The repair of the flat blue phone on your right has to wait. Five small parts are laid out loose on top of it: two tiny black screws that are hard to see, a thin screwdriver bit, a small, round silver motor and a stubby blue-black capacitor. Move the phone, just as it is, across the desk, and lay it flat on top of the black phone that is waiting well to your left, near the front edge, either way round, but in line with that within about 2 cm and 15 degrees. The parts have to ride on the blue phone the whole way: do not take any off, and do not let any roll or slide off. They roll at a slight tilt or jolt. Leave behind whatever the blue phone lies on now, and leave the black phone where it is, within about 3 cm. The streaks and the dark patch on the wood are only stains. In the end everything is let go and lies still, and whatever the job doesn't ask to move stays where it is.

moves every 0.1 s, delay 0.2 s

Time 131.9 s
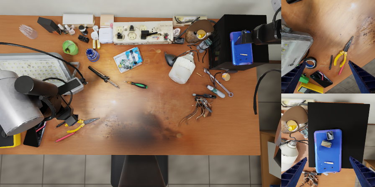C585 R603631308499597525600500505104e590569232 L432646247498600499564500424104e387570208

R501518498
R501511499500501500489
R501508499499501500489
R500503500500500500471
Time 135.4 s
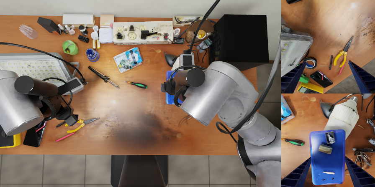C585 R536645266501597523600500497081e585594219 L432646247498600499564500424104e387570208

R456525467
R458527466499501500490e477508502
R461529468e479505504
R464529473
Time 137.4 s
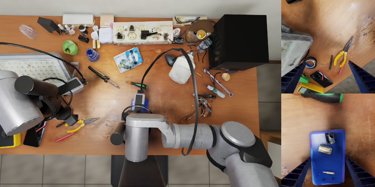C585 R501676240502597524600500493089e564601221 L432646247498600499564500424104e387570208

R500471501e503484516 L506500500500499500500e501494505
R501459502 L511500499500497500500e503496508
R508454503 L524500496500493500500
R518456504 L536501493500490499500
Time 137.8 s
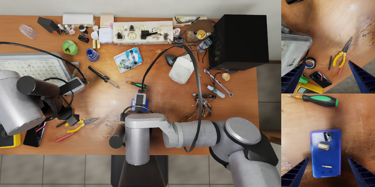C585 R502668239503597523600499493095e565597224 L433646247498600499566500425104e388570210

R536466506499499501500e539469512 L548502492501488499500
R548475506497498502500e554463506 L554502492501485500500
R558484509497497500500 L560504490500485500500e539512532
R559490507497497501500 L559506491500485500500e542507531
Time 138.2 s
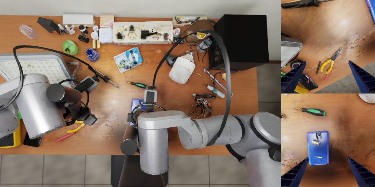C585 R514653241502598521600499495095e576589228 L449647245499600499579500439104e396575217

R561495506496499501500 L557509492500485500500
R562497506496499501500e551467469 L557511491500484500500
R554499506e540471470 L555516491500484500500
R548500505499500500500 L554520492501484500500e547507514
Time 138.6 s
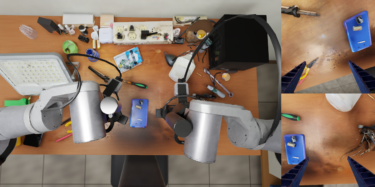C585 R539649244500599516600500499095e599576221 L474650242500600499592500460104e413581228

R531501502 L545526493500484500500e541503510
R520501502 L538529496500486501500
R507500500 L524528497500489501500
R503500500 L516523497500493500500
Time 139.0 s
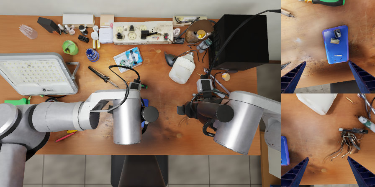C585 R556649247500599514600500501095e611567212 L495659239500600500599500483104e431586233

L506517499500495500500e507501500
L504510498500497500500e504498502
L500504501
hold
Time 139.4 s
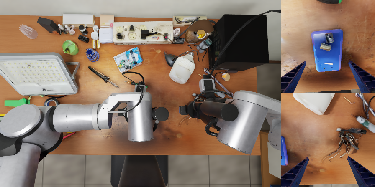C585 R557649247500599514600500500095e612566211 L501667239500600500600500493104e438590232

hold
hold
L501504499
L502507499
L501513498
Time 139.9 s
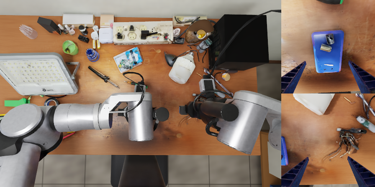C585 R557649247500599514600500500095e612566211 L501668239500600500600500494104e438590232

L501518499
L499517499
L499513499
L499508499499499500490
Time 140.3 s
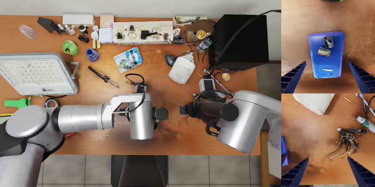C585 R557649247500599514600500500095e612566211 L502673239500600500600500494104e439591231

L500506499499499500490
L500503499500500500471
L500501499500500500476
L500500499500500500487
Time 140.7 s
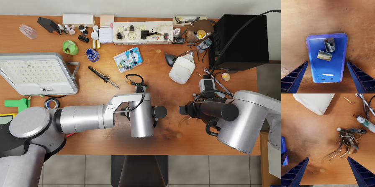C585 R557649247500599514600500500095e612566211 L502676239500600500600500495084e440593230

L500500499500500500490
L500500499500500500490
L500500499500500500490
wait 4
L500496500
L500492500
L500483501
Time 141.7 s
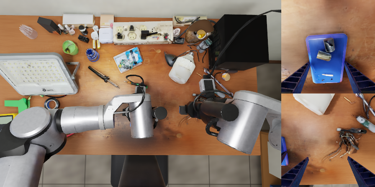C585 R557649247500599514600500500095e612566211 L502676238500600500600500495081e439593230

L500476502
L493476501
L485479499
L470485497
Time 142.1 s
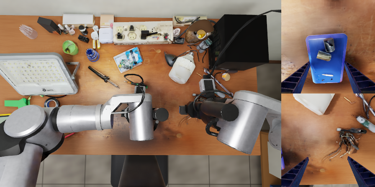C585 R557649247500599514600500500095e612566211 L501670238500600500600500495081e437590231

L462490494
L450495492500502500490
L447497491e447485487
L443499491499502500490
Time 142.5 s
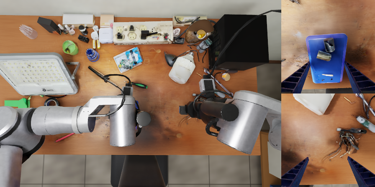C585 R557649247500599514600500500095e612566211 L484664236500600500600500494081e421586229

L443499489499504500490
L443500489500504500490
L443499490500503499490
L442499491500503499490
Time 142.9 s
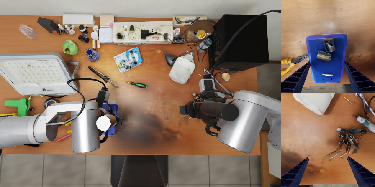C585 R557649247500599514600500500095e612566211 L463664232499600500599501490081e402579221

L442499491500504500490e462470461
L442500490500504500490e468468461
L442500490500503500490
L441499491500503500490
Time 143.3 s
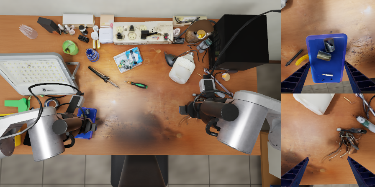C585 R557649247500599514600500500095e612566211 L436664227500600500599500483081e385564205

L440499492500502500490
L439500491500502501490
L439501491
L440501491500501501490
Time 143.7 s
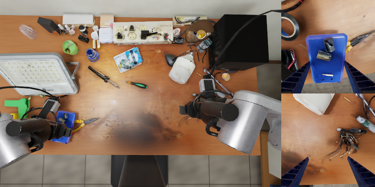C585 R557649247500599514600500500095e612566211 L415664223501600500598499478081e378550194

L439502492
L447506493
L453509494
L468513496
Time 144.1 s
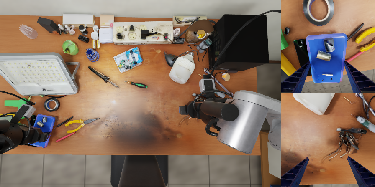C585 R557649247500599514600500500095e612566211 L392665219501600500597499476081e377541187

L477516498
L491516500
L495513500
L498508502
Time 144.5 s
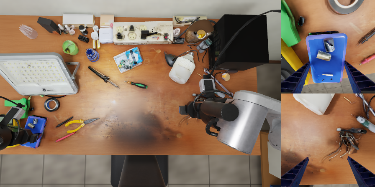C585 R557649247500599514600500500095e612566211 L380670217500600500597500477081e377542187

L498505501
L498502501
hold
hold
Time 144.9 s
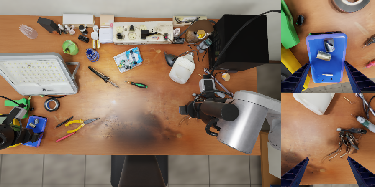C585 R557649247500599514600500500095e612566211 L380673217500600500597500477081e377545187

hold
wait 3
L500500501500500500514
L500500501500500500512
L501495501500500500508
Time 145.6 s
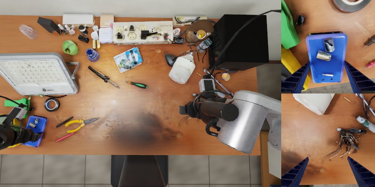C585 R557649247500599514600500500095e612566211 L379674217500600500597500477083e377545187

L501490500
L502478501
L503469501
L505466502
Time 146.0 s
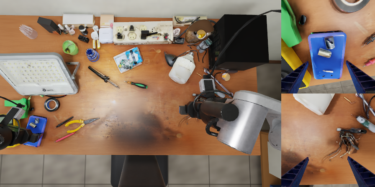C585 R557649247500599514600500500095e612566211 L379669216500600499597500477092e377541186

L507467501
L508476501
L507485501
L505494500
